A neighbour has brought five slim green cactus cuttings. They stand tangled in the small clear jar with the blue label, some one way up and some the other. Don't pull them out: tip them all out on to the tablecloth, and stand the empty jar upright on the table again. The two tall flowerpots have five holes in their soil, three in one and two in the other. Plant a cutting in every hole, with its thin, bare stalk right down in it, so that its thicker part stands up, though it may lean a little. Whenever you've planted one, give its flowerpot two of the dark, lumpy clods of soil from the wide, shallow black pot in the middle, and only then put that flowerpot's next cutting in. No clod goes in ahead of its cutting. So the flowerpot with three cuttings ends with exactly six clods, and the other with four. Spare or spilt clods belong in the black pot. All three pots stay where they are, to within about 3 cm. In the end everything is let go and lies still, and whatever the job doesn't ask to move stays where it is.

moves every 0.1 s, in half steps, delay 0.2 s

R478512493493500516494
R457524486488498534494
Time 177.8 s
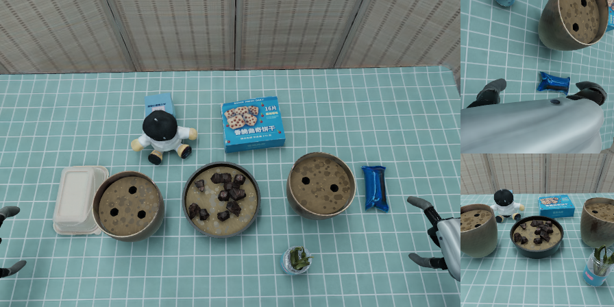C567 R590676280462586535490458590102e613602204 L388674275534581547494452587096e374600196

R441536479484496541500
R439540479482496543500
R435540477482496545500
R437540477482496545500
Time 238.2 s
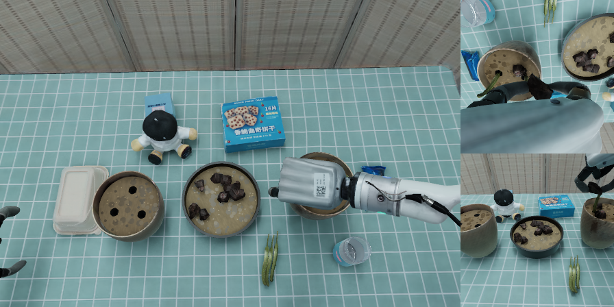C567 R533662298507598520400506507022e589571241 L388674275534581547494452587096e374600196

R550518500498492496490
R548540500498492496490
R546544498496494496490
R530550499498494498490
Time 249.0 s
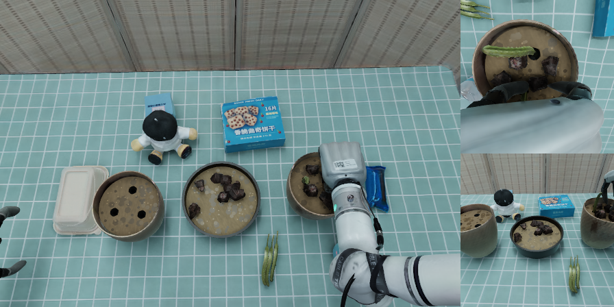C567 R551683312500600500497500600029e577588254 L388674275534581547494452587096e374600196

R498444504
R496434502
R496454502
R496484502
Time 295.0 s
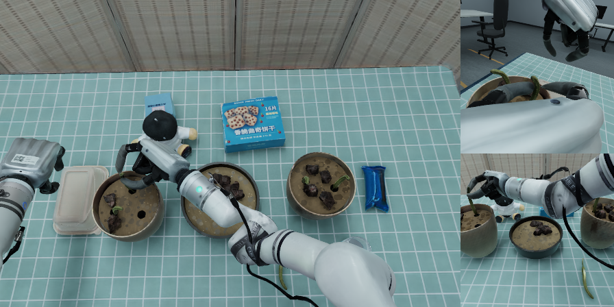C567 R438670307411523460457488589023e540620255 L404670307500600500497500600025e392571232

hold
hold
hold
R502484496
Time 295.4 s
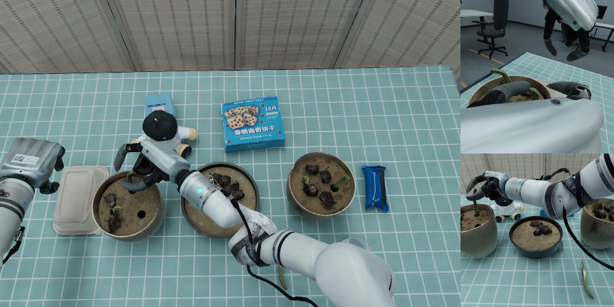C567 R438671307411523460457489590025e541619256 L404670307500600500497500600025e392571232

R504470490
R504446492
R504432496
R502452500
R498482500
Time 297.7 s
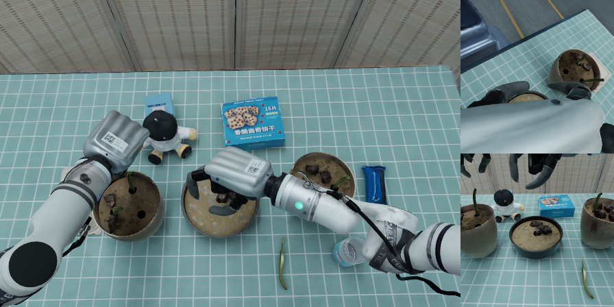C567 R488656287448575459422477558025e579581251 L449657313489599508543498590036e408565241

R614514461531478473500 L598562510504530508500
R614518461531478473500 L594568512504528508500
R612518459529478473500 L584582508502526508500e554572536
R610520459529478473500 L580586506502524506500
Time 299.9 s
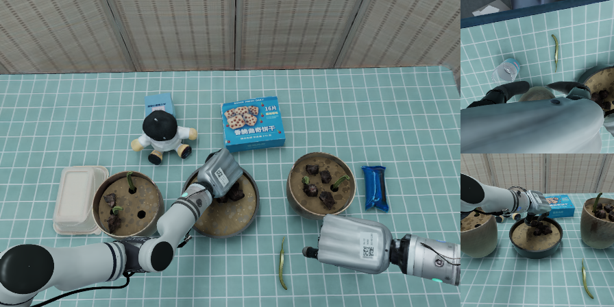C567 R543665268500600500401500514025e594565231 L487705318484597518574500567036e430612254

L500508498500500500468
L500504498498500500472
L500504498498500500493
L502504496
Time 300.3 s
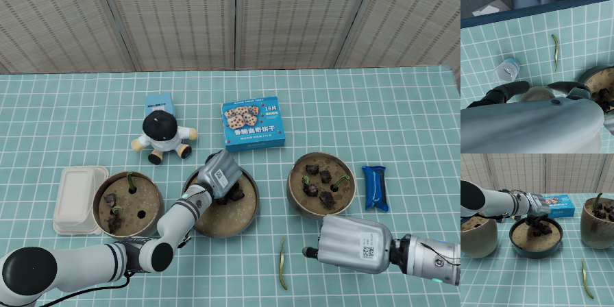C567 R543665268500600500401500514025e594565231 L487707318484597519574499567007e430614254

L502504496
L502504496
L496480494
L490458494498498498500
L472430499498490494500
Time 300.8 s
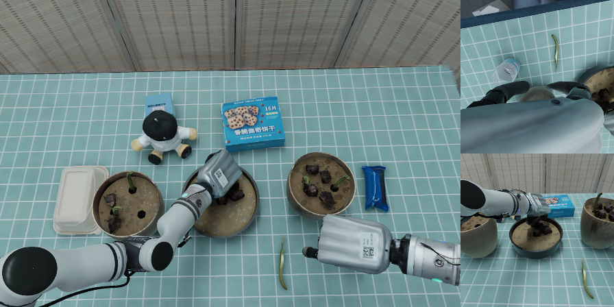C567 R543665268500600500401500514025e594565231 L487706317484597517575500567001e429611254

L456412500498486492500
L446408498498484490500
L442410495498482490500
L436416491497480488500
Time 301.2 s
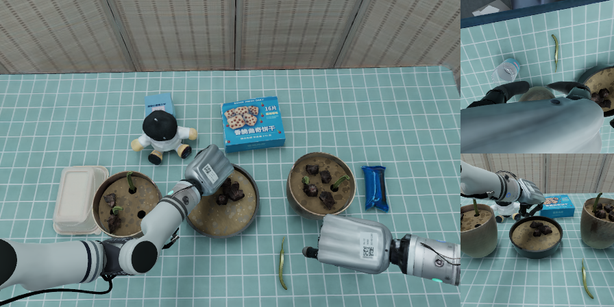C567 R543665268500600500401500514026e594565231 L480691315489598513569498572001e421599254

L434416491497480486500
L430422491497480486500
L432428491497480486500
L446446494496484490500
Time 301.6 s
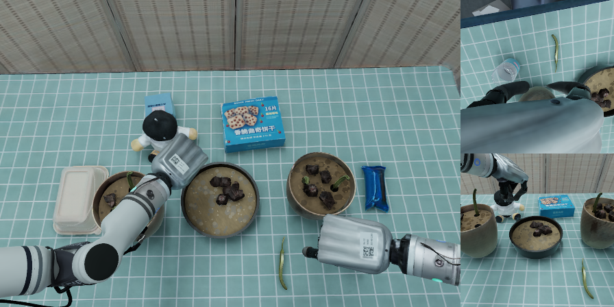C567 R543665268500600500401500514026e594565231 L467675312497600509559495581001e411585250

L458460494496488494500e479456473
L480478495498494496500
L492492502
hold
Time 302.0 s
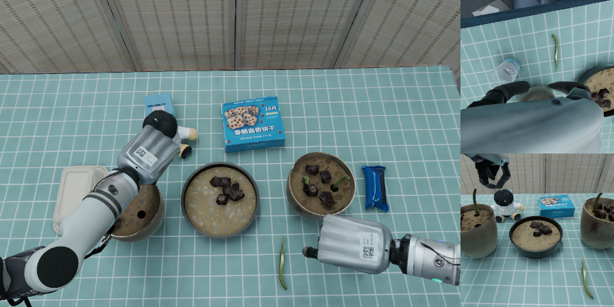C567 R543665268500600500401500514026e594565231 L459667311501600506551494586001e405577245

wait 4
L532520497496502496500
L564542495492506492500
L593558488486510489500
L597562488486510489500
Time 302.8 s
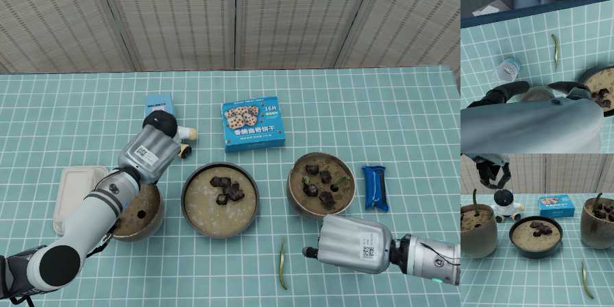C567 R543665268500600500401500514026e594565231 L465671311504600503552495585001e407580247

L599566486487510487500
L599568486487510487500
L597566488487510487500
L595564486486512489500
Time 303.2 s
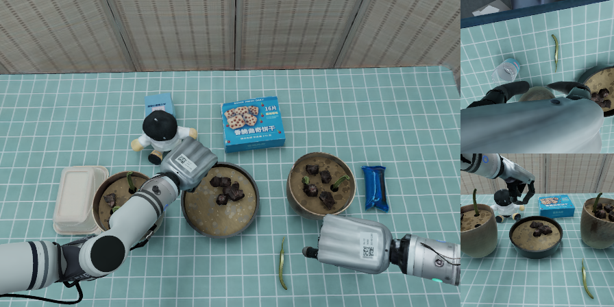C567 R543665268500600500401500514026e594565231 L483684309513599494557498582001e416592253

L573554487490510492540
L555542488492506494540
L526522495496502498531e520518503
L510506496498502500512
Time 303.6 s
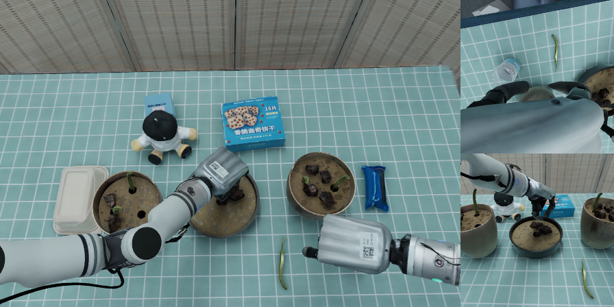C567 R543665268500600500401500514026e594565231 L498695307519597486561500579032e423602255

L502500500500502500507
hold
hold
hold
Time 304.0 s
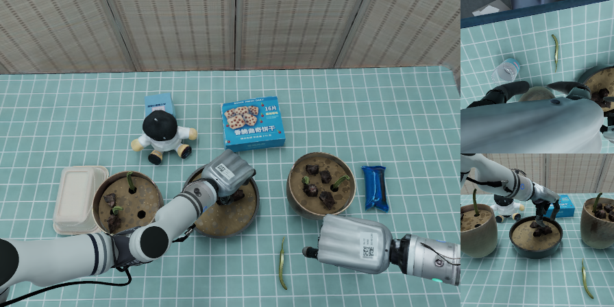C567 R543665268500600500401500514026e594565231 L499696307519597485562500578040e425605255

hold
L500522498
L500544498
L500548496
L500536498
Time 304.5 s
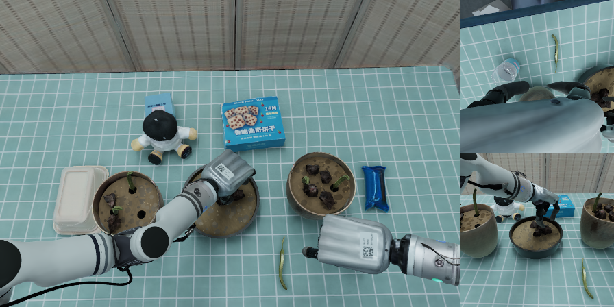C567 R543665268500600500401500514026e594565231 L499700307519597485562500579040e425608254

L500524500
L500518498
L500512500500500500489
L500512500500500500489
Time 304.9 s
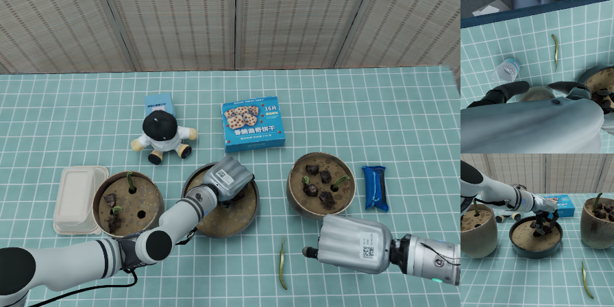C567 R543665268500600500401500514026e594565231 L500706307519597485562500578040e426614253

L500508500500500500465
L500504498500500500469
L500500502500500500480
L500500502500500500480
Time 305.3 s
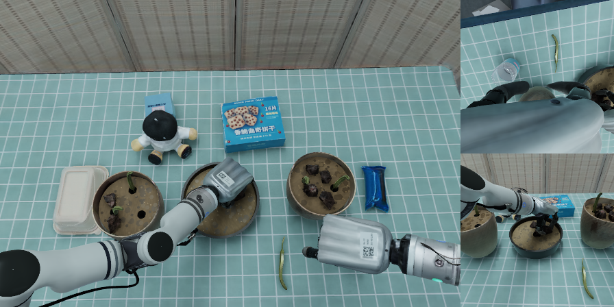C567 R543665268500600500401500514026e594565231 L500707307519597485562500578026e426616252

L500500500500500500480
L494474500502496500490
L486450499502492502490
L464424504506482504490
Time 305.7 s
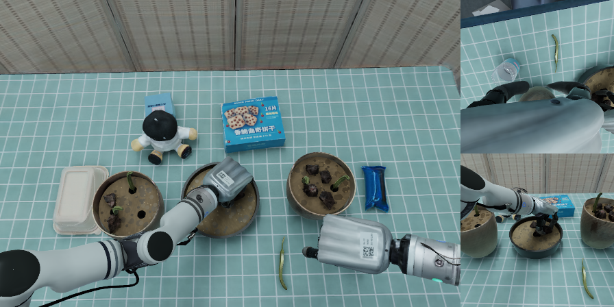C567 R543665268500600500401500514026e594565231 L499706306519597485561500579026e425612253

L446410502508474506490
L432410503508466508490
L428412505508462508490
L424416501510460508490
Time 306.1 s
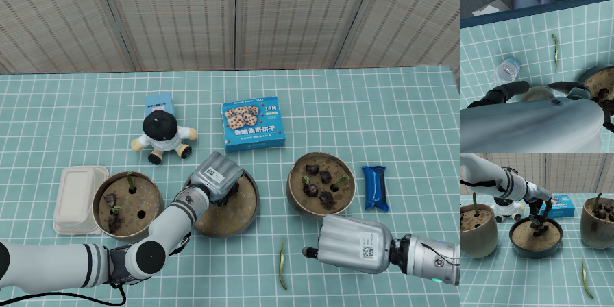C567 R543665268500600500401500514026e594565231 L492692306518598490550499586026e424600255

L422418501510460510490
L418426498510458510490e516444497
L418428498510458510490
L434446497508466508490
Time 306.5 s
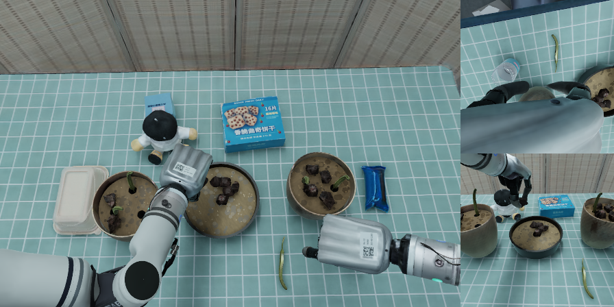C567 R543665268500600500401500514026e594565231 L475673305513599502520496598026e424587255

L452460500506474504490
L476482497502488502490
L492494500
hold
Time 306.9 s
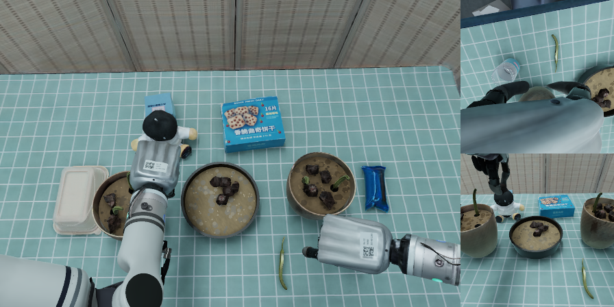C567 R543665268500600500401500514026e594565231 L464665305508599508502492600026e427581255

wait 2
L474482499504486504490
L448466498506472506490
L434464497508464508490
L432472497508462508490
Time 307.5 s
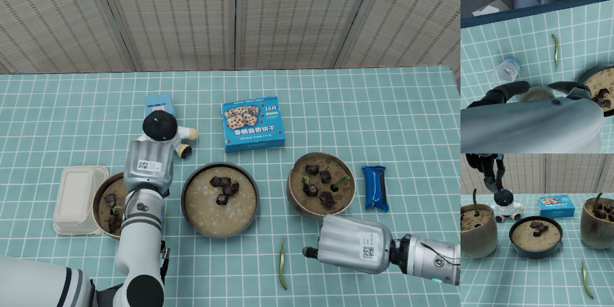C567 R543665268500600500401500514026e594565231 L459662305505599510493490599026e428580255

L460486496504478504490
L460496496506478504490
L444500498508470506490
L432520495506466508490
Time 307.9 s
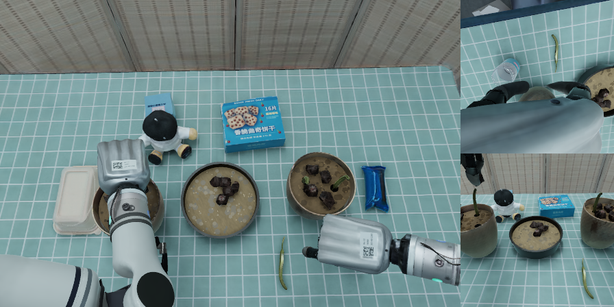C567 R543665268500600500401500514026e594565231 L449659304499599515474485595026e431581255

L438536495506468506490
L456536494504478506490
L470544497502484504490
L476560499502488502490
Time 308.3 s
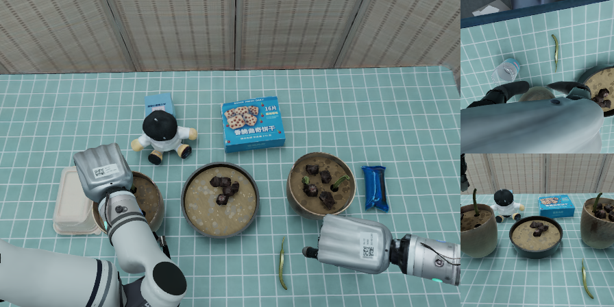C567 R543665268500600500401500514026e594565231 L438664303491598518455480587026e433588257

L476564497502490504490
L486556497500494502490
L494550500
L496538500e516522499
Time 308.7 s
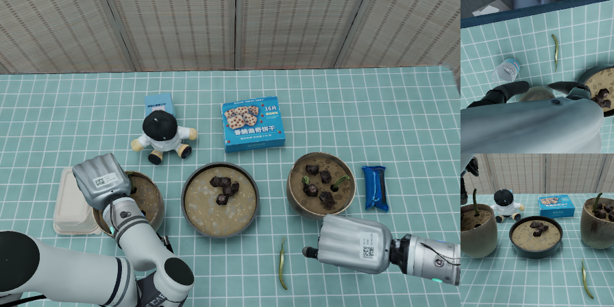C567 R543665268500600500401500514026e594565231 L434674303489598519450478584026e436596257

L498526500e516514499
L500510500500498502520
L502504500500498502520
L500500500500500500516
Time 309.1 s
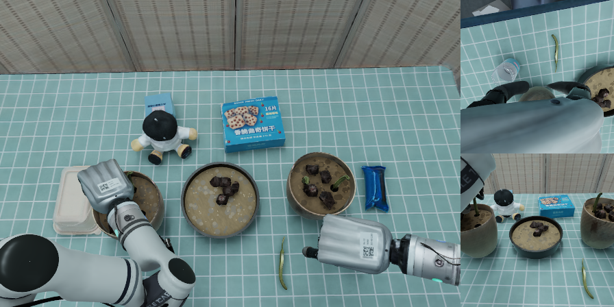C567 R543665268500600500401500514026e594565231 L433681303488598519449478583026e437601257

L500498500500500500505
hold
hold
hold
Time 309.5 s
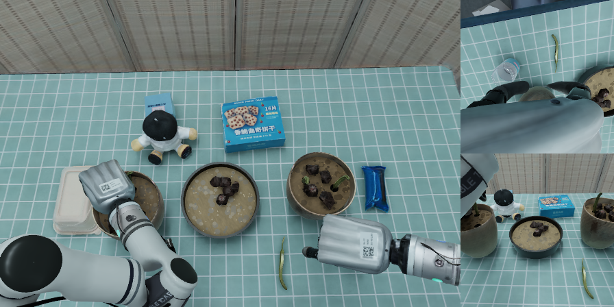C567 R543665268500600500401500514026e594565231 L434681303488598519449478583034e438601257

L500484500
L500468500
L498444502
L500432500
L500456502
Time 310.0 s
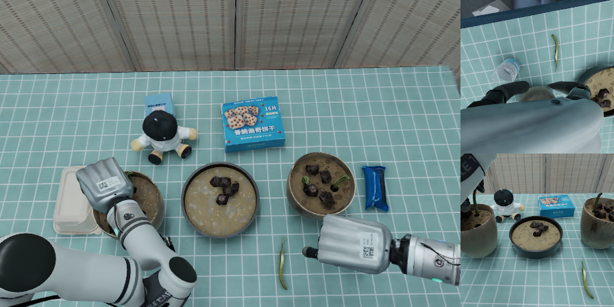C567 R543665268500600500401500514026e594565231 L433675303488598518448478583034e437597257

L500486502
hold
hold
hold
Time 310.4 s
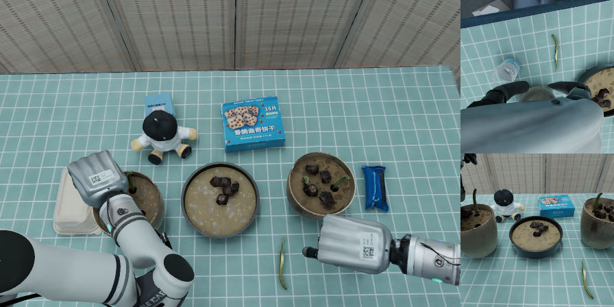C567 R543665268500600500401500514026e594565231 L433669303488598519448478583034e436591257

hold
L516474499498516504500
L532446499498530506500
L548446504500542508500
L554464504500548508500
L558488503498552510508
L556498502498552510508
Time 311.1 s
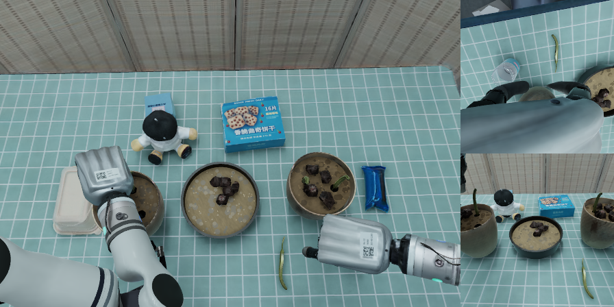C567 R543665268500600500401500514026e594565231 L442661303488597520474478594034e434584256

L558512501496552510505
L558516503498552510500
L558524503498554510500
L554528500496552510500
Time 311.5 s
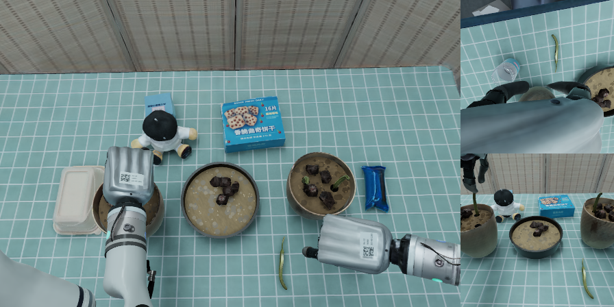C567 R543665268500600500401500514026e594565231 L453663303489597522512479597038e433581255

L554534498496552510500
L556536500498552510500
L554542500498552510500
L554544500496552510500
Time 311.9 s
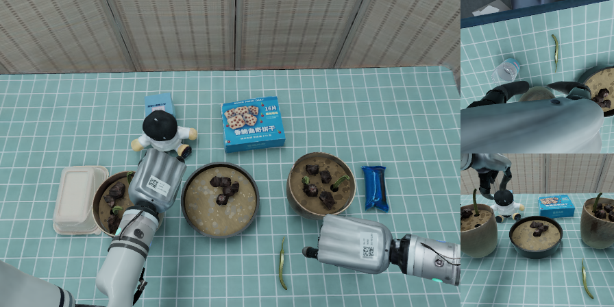C567 R543665268500600500401500514026e594565231 L465669303490597523548484586038e430580255

L554548498496552510500
L554548500498552510500
L556556498496552510500
L554558496495552512500
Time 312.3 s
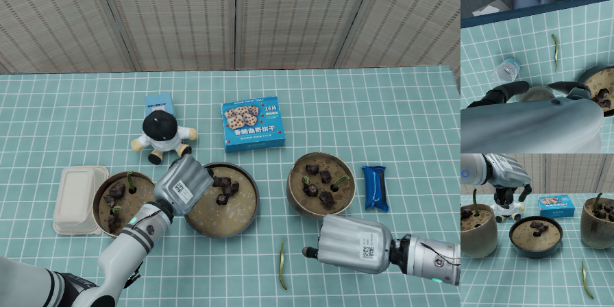C567 R543665268500600500401500514026e594565231 L476678304493597525577490563038e428582255

L552562496495552512500
L550566496497552512500
L536560496500540510500
L526552493500530508500
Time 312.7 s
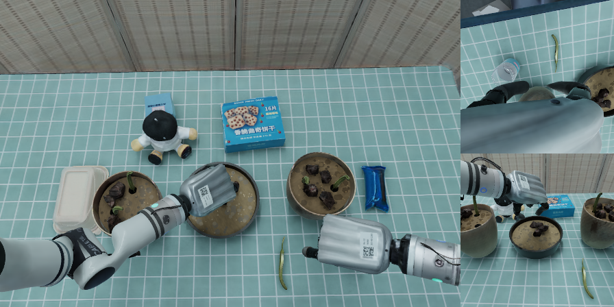C567 R543665268500600500401500514026e594565231 L488690304495597524594496533038e429589256

L514528497500514504500
L504510498500506502500
hold
hold
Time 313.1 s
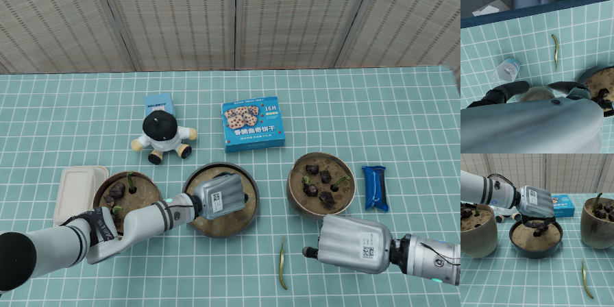C567 R543665268500600500401500514026e594565231 L491696303495597524598500521038e432595257

hold
hold
L500522500
L500544500
L498548494
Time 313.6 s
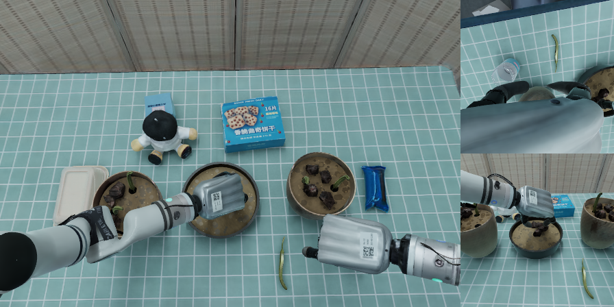C567 R543665268500600500401500514026e594565231 L491697304496597525598499520038e432597257

L500536496
L500524500
L498520498
L498516498500500500488
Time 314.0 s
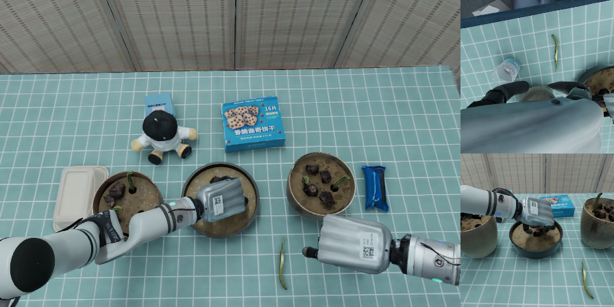C567 R543665268500600500401500514026e594565231 L491705304495597524598500520038e433603256

L498514498500500500488
L498508500500498500467
L500504500500498500472
L500500500500500500481
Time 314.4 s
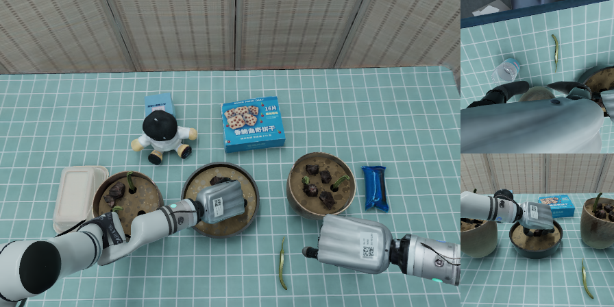C567 R543665268500600500401500514026e594565231 L491707303495597524598500520028e433606256

L498502498498500500481
L498500500500500500481
L490476502500500500490
L482452499
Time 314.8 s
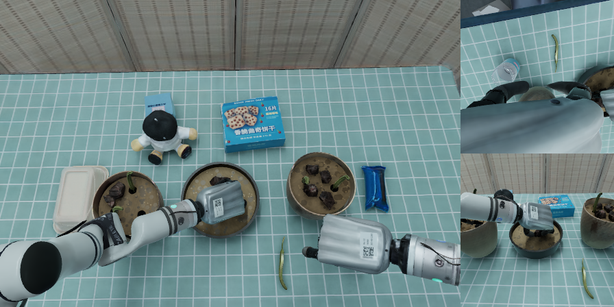C567 R543665268500600500401500514027e594565231 L491708303495597524598500520025e433604256

L466424500496498500490
L452412496494498500490
L440408497494498498490e452408488
L436414493494498498490e451416480
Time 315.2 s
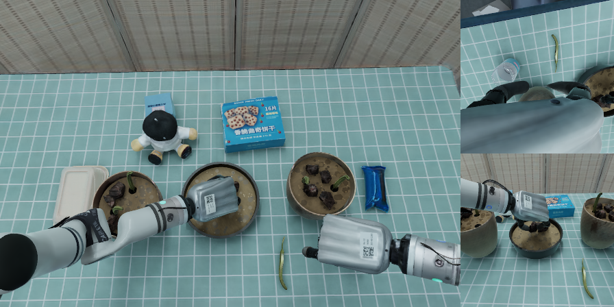C567 R543665268500600500401500514027e594565231 L486697302495598521598500521025e430595256

L428418493494498498490
L426420493492498500490
L426426493492498500490
L426430491492498498490
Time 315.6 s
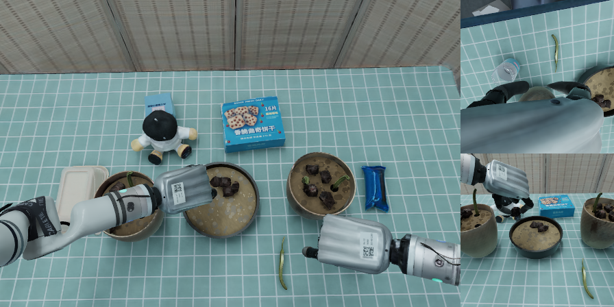C567 R543665268500600500401500514027e594565231 L472680301497599515597500524025e421578253

L438450491494498500490
L450464496496500500490
L476484495
L490496500
